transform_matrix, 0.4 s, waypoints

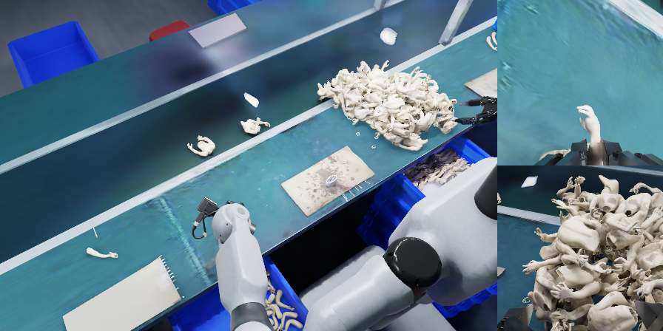R 305 -443 224, 76 32 -57, 39 -92 -1, 88. L 480 381 65, 54 -17 -83, 36 -84 40, 11. Camera -40 591 1137, 49 -29 -82, -53 -85 -2
right matrix: 0.526 0.386 0.758 0.305 0.210 -0.923 0.324 -0.443 0.824 -0.011 -0.566 0.224; gripper: 0.088
left matrix: 0.764 0.358 0.536 0.480 0.513 -0.842 -0.169 0.381 0.391 0.404 -0.827 0.065; gripper: 0.011

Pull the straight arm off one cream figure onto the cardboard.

left matrix: 0.762 0.358 0.539 0.480 0.514 -0.841 -0.168 0.381 0.394 0.405 -0.825 0.116; gripper: 0.000
